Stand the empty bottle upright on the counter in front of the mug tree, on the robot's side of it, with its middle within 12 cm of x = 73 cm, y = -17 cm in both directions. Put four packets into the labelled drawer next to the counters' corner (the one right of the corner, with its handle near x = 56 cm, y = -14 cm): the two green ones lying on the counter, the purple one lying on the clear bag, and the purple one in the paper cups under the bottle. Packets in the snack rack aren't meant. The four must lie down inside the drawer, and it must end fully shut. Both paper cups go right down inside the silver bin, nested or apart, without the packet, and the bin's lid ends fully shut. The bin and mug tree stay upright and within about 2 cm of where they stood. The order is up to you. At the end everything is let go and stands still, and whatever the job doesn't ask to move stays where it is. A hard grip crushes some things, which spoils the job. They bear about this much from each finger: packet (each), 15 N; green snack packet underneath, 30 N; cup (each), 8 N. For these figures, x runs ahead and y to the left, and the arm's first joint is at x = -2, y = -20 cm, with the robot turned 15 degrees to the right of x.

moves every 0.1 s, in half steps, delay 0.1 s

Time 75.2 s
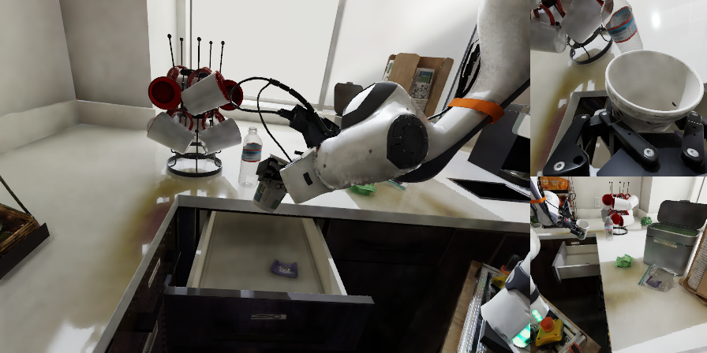C524 R517566391469556577594533513076e624452341

R619500649508564463500
R611502652508564466500
R599502653506564467500
R590506649507564468500
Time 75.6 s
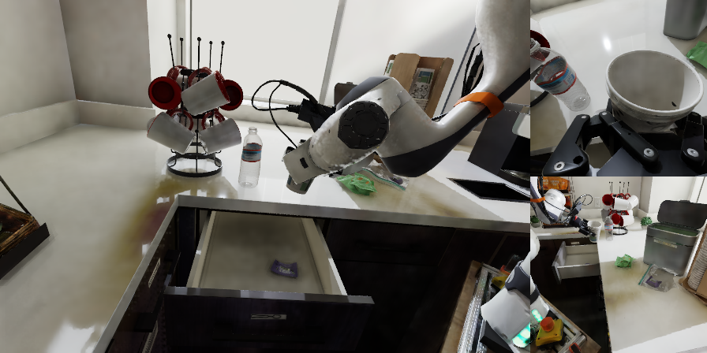C524 R539564414507553585597515483076e624452343

R584510648507564468500
R561514625506554474500
R541518603504544478500
R511518563501528487500
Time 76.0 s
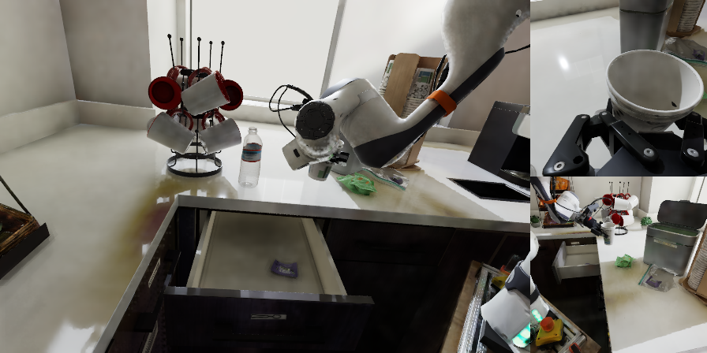C524 R555563435538545581590503456076e617455348

R490516531498516494500
R477510509499510498500
R476506500497506499500
R477504499
